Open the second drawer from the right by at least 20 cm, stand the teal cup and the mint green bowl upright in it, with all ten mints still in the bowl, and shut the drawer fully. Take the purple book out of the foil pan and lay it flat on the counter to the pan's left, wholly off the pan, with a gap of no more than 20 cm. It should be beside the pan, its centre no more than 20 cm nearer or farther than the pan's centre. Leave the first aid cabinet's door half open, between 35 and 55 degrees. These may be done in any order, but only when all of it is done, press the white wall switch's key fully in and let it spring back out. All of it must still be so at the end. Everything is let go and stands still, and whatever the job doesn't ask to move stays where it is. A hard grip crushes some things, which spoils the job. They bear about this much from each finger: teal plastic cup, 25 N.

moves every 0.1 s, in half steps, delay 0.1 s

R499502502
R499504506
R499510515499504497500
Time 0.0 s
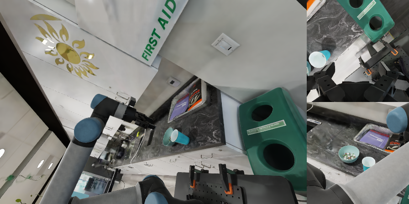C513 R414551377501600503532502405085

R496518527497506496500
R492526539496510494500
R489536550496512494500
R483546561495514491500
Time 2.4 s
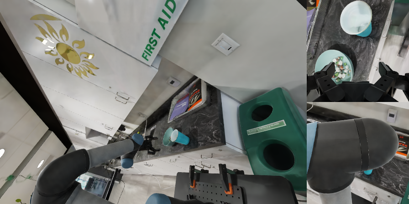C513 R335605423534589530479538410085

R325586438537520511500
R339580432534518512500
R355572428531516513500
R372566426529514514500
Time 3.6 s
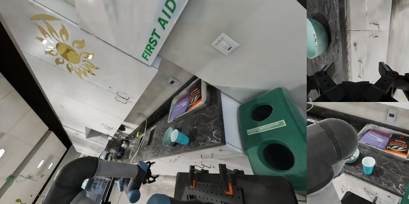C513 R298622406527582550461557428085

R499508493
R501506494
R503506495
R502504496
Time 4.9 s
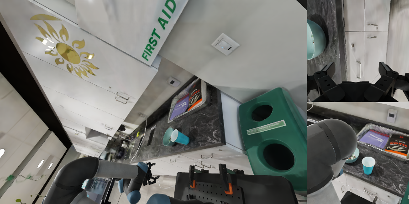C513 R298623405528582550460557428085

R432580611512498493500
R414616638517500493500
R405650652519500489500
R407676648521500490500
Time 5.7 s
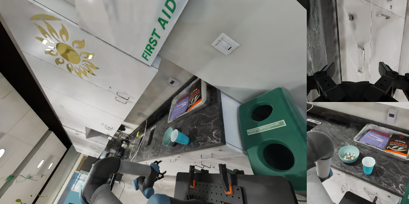C513 R280656435534572561465569437085

R482558527
R491530513
R495514506
R496506504
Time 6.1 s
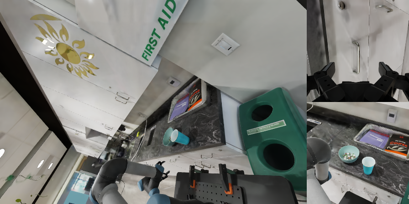C513 R278661437534571562466571438085

R496504503
R498502504
hold
hold
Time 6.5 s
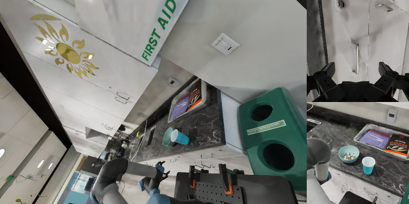C513 R278662437534571562466571438085

hold
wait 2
R505508507500500500460
R509516513500500500460
R513526520500500500460
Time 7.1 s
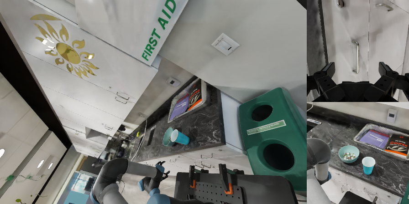C513 R278662438534571562466571438085

R512526521
R513528524500500500460
R514530525500500500462
R515532528500500500476
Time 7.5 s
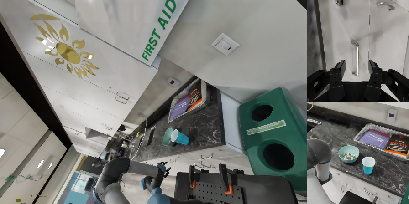C513 R280665440534571562466571438045

R514528525500500500477
R514530525500500500483
R514532525500500500495
R515534528
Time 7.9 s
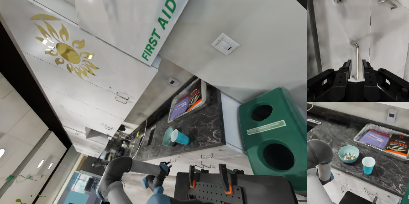C513 R281669443534570562466571438022

R514530525
R514528525
R513528524
R514526522
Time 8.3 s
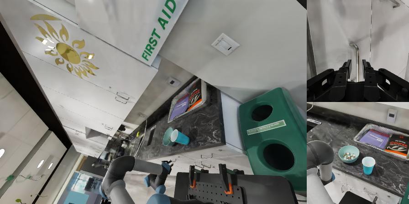C513 R283673447534570562466571438022

R512524521
R510520516
R508518515
R506518510500500500491
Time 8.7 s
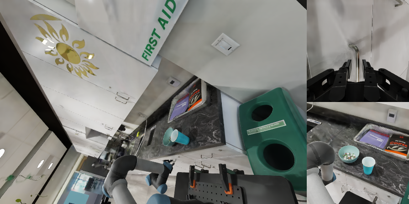C513 R284675449534570562466571438022

R505518507500500500491
R501514498499500502491
R495510491
R490506479
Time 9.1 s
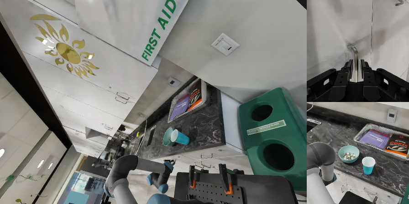C513 R285677449534571562466571438013

R484504470
R483504467
R481502462
R478502458
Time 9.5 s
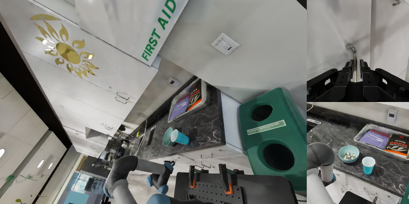C513 R283677447534570562466571438013

R477502455496500500500
R477502455
R476502455
R475502452
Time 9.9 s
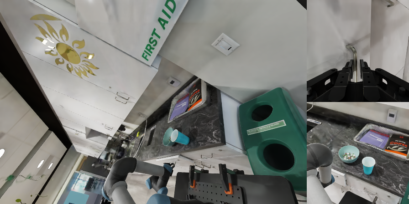C513 R280677441534571562466570438013

R475502452
R476502453
R476502453496500503500
R475502452
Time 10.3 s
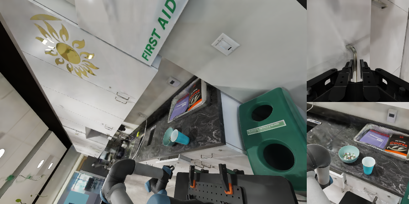C513 R278677436534571561466570438013

R475502452
R476502453
R476502453
R476500453
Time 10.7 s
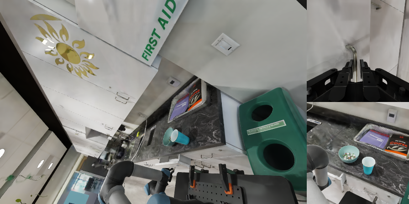C513 R275677431533572561465569437013

R475500452496500500500
R476500453
R476500453
R476500453
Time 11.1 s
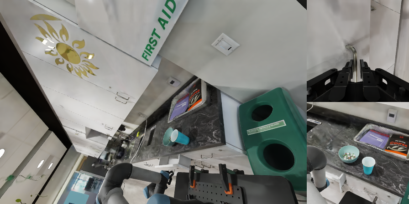C513 R272677427533573560465569437013

R475500452
R476500455497500501500
R476500453
R476500453
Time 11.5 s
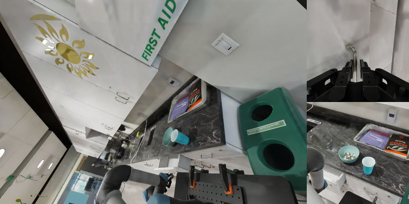C513 R270677422533573560465568436013

R476500453496500503500
R476500453
R476500453
R476500453
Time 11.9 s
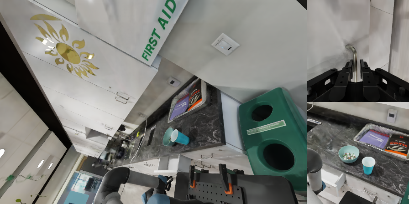C513 R267677417533574559464568436013

R476500453
R476500453
R476500453497498501500
R476500453
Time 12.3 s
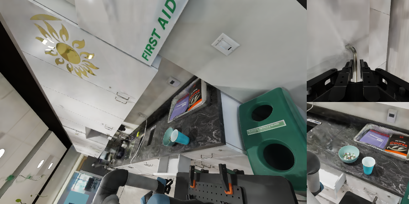C513 R264677412532574559464567435013

R476500453
R476500453496500500500
R476500453
R476500453
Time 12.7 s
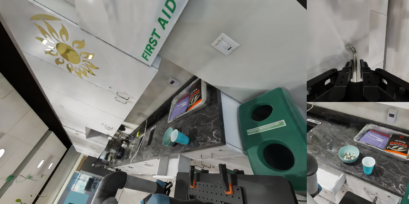C513 R262677407532574559464567435013

R476500453496500503500
R477500455
R476500453
R476500453
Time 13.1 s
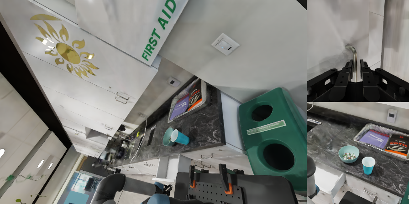C513 R259677402532575558464566434013

R475500452
R476500453
R476498453497500501500
R477498455
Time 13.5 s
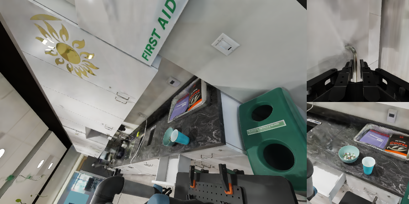C513 R256678397531575558464566434013

R478498458
R479498461
R482498469497500501500
R485496472
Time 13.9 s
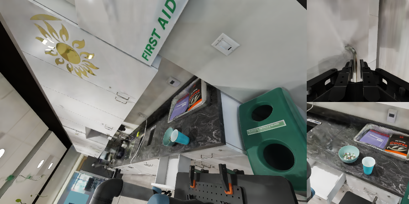C513 R254678392531576557464565434013

R489496481497500501517
R493496488497500501517
R492492489497500501517
R491486487499500502517
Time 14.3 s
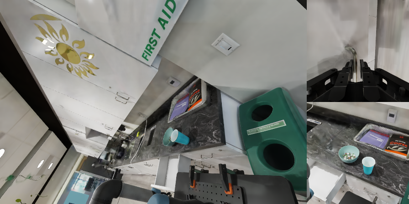C513 R253678390531576556464565433026

R487472480499500502508
R484462474
R490444462499500502508
R498430454499500502508
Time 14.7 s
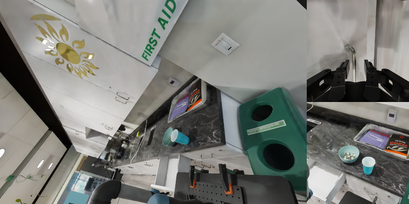C513 R252675388531577556463564433030

R534414445494500504508
R568404440491500505508
R597394439488500507500
R615390438487500509500
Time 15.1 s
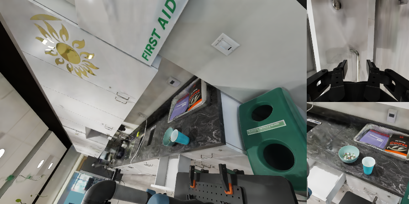C513 R258664381530579554463561431038

R626384453484500510500
R629378465484500510500
R629372483481500511500
R597400492487500509500
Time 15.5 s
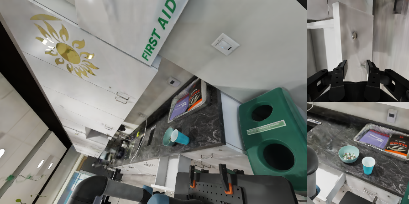C513 R271652377527583549461556427038

R598398501484500510500
R599396507484500510500
R609384509481500511500
R619374512480502513500
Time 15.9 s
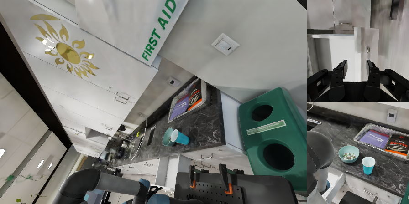C513 R285637377523588542458548423038

R624370512478502514500
R597400507484500510500
R582416505487500509500
R570428503488500507500
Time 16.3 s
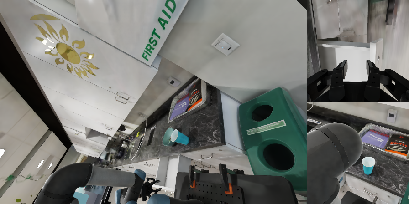C513 R297625379520591536456541420038

R559438502490500506500
R554444504490500506500
R544454502493500505500
R537462502494500504500
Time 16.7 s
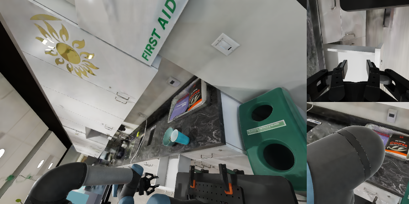C513 R303618379517593532455536418038

R525474499
R516484499
R510490498
R505494498
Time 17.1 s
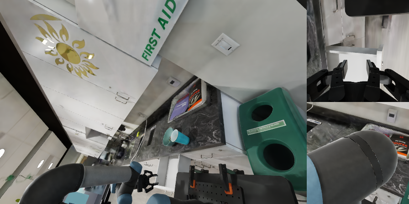C513 R306615380517594530455535418038

R504496497
R504498497
R504498497
hold
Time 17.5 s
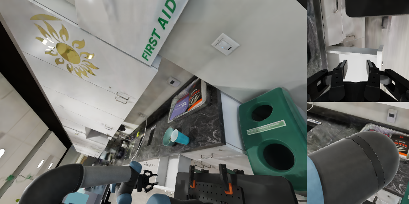C513 R306615380516594530455534418038

hold
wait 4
R505500507
R523498527496500500500
R549496555491502500500
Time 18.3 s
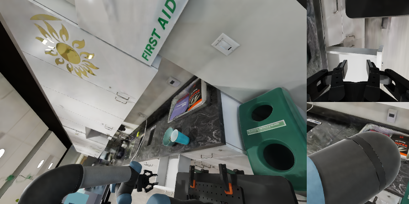C513 R308615380517594529455534417038

R583492585484502501500
R618486614479502501500
R656482632478502505500
R687476641476500508500
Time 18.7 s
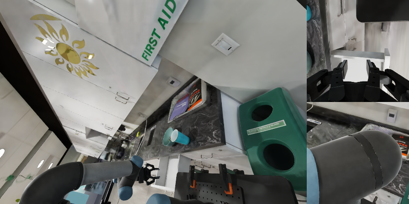C513 R321614392516596522454527415038

R711472637479500512500
R670476604484500510500
R678474592488500512500
R678472577489500513500
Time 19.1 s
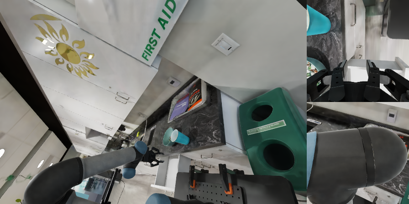C513 R343611406512598514453518413038

R681472567493500514500
R669472554494500513500
R634478539497500510500
R592484525499500506500
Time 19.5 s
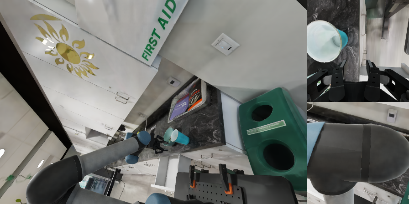C513 R361609413507599511452513413038

R555488516
R529492510
R513494506
R506496505
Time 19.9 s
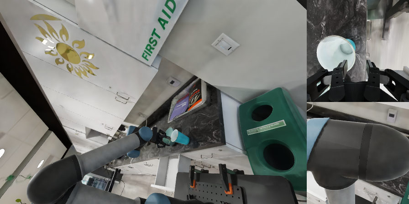C513 R368608414506599510452512413038

R503496504
R503496504
R501498503
hold
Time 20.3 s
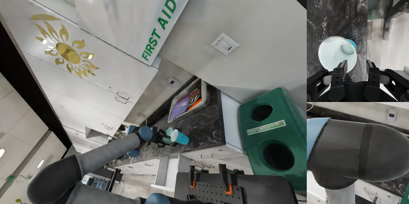C513 R368607414506599511452512413038

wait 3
R506508501
R513516502
R518524504
R521532503
R517538502
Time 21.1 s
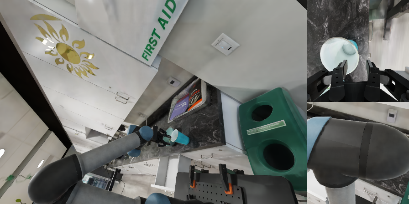C513 R370609415506599511452513413038

R513542502
R509544500
R506546501
R504548500497500501482
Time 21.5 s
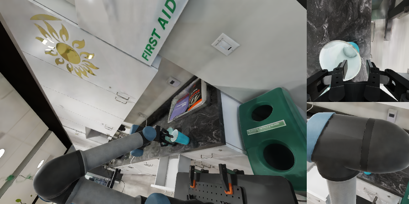C513 R371613416506599511452513413038

R504548500497500501482
R503544499497500501482
R501540498
R501532498500500500491
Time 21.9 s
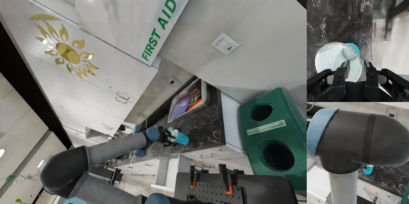C513 R372618417506599511452513413020

R499528497
R499522497
R500520496
R500516496497500501486
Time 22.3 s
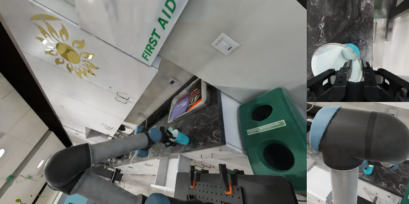C513 R372620417506599512452513413020

R500512496497500501486
R500510496497500501486
R500508496
R500506496498500499494
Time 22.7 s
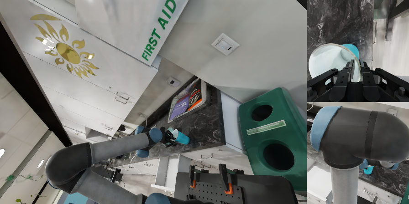C513 R372621417506599511452513413006

R500506496
R499504497
R499504497
R499502497
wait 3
R497496496
R498488495
R496474494
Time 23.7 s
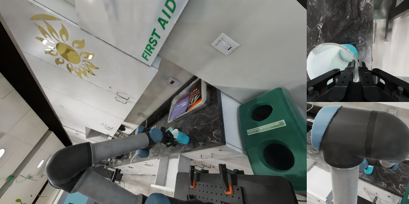C513 R372621416506599511452512413006

R496458494
R495438491
R494422490
R495434493
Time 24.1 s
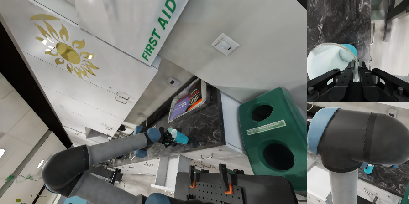C513 R371616415506599510452512413006

R496450496
R498468499
R499482502
R499490502
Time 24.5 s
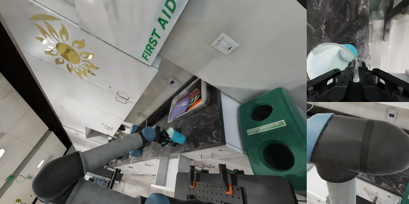C513 R371610414506599510452512413006

R501496503
hold
R501504503
R500506500
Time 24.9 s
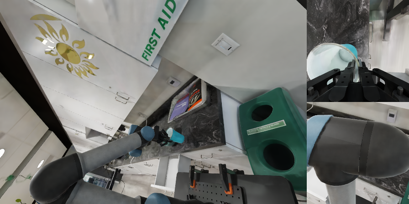C513 R371610415506599511452513413006

R500506500
R500506500
R501506498
R499504497
R499504497
